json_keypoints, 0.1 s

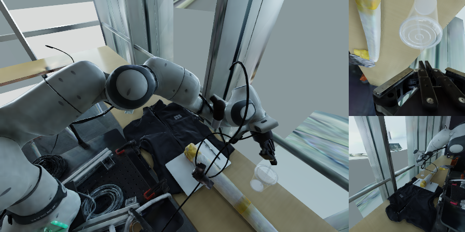R 756 -337 196, 5 -68 -73, 94 29 -20, 6. Camera 210 -383 804, 43 58 -69, 81 -59 0
{"arm": {"points": [749.6, -255.4, 284.1, 743.6, -340.6, 198.9, 768.2, -333.0, 193.6]}}

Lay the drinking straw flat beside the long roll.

{"arm": {"points": [755.5, -248.3, 333.8, 748.9, -333.1, 248.1, 773.6, -325.2, 242.5]}}
